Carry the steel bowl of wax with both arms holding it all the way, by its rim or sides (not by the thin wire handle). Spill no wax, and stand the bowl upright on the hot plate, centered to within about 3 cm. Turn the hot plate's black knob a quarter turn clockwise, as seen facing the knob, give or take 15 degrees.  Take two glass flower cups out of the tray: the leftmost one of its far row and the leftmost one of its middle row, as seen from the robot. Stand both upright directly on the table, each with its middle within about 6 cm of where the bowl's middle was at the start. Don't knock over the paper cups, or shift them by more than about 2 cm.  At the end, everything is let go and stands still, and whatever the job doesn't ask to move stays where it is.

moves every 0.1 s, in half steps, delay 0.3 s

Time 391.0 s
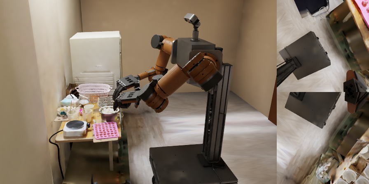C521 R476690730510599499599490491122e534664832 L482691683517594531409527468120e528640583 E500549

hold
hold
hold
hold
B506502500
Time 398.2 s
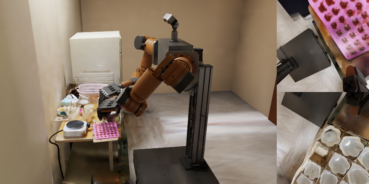C521 R440706721510600500599490492087e498664826 L446707681517594531409527469087e498646582 E500549

hold
R500500500500500500489 L500500500500500500489
R500500500500500500489 L500500500500500500489
hold
hold
hold
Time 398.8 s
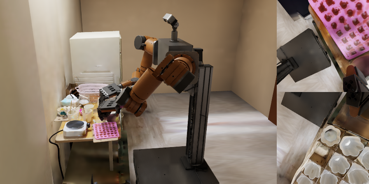C521 R440706722510600500599490492077e498664826 L446707681517594531409527469076e498646582 E500549

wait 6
R500496500 L500496500
R500492500 L498492500
R496486499 L496486499
R494480499 L494480499
R492476497 L492476501
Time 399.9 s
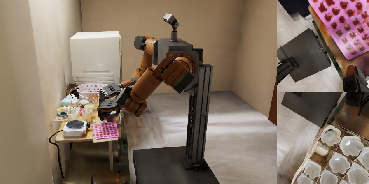C521 R440706722510600500599490492077e498664826 L446707681517594531409527469077e497646582 E500549

R492476497 L492476501
R494484497 L494484499
R498490500 L496490499
R500494500 L498494500
hold
